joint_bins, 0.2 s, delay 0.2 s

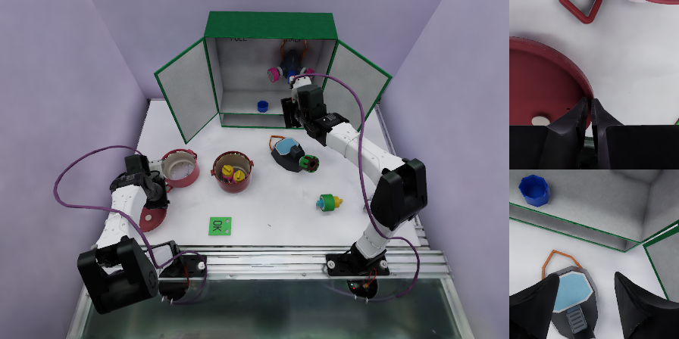R joints 26 102 87 -15 16 0, 483 -114 210, 86 12 -49, 22 -97 14, 59. L joints 17 65 41 -46 3 7, 197 361 65, 31 5 -95, 18 -98 0, 7. Camera -107 37 850, 49 0 -87, -1 -100 0

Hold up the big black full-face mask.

125 155 172 71 116 118 187 128 128 128 128 128 128 0
